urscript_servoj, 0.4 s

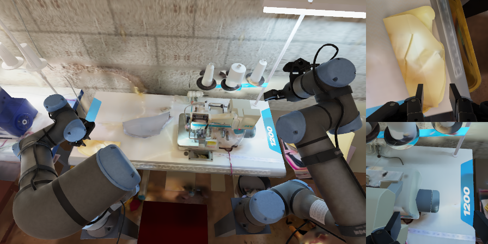R joints -72 -54 -112 -77 81 15, 372 -409 427, 48 0 -88, 1 -100 1, 87. L joints -50 -74 -133 -62 90 149, 340 465 139, 1 0 -100, -94 33 0, 35. Camera -145 7 1018, 56 -4 -82, -3 -100 3
servoj([-1.2528, -0.9338, -1.9556, -1.3453, 1.4206, 0.2571]) # right
rq_move(1) # right
servoj([-0.8741, -1.2923, -2.3256, -1.0905, 1.5675, 2.5953]) # left
rq_move(154) # left

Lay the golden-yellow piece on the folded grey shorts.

servoj([-0.8492, -1.3216, -2.3780, -1.0198, 1.5667, 2.6367]) # left
rq_move(116) # left
